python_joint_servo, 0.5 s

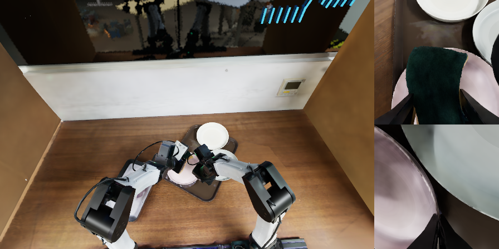R joints 29 104 59 -28 -7 70, 316 -50 27, 19 24 -95, -60 -74 -31, 3. L joints -26 97 53 -1 8 11, 385 34 90, 56 -42 -72, -63 -78 -2, 46. Camera -69 26 889, 65 -3 -76, -6 -100 -1
right.servo_j([0.506, 1.808, 1.023, -0.494, -0.115, 1.228])
right.gripper.move(0.003)
left.servo_j([-0.452, 1.699, 0.929, -0.020, 0.140, 0.200])
left.gripper.move(0.046)

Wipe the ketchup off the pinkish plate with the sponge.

right.gripper.move(0.000)
left.servo_j([-0.451, 1.697, 0.934, -0.025, 0.145, 0.207])
left.gripper.move(0.004)
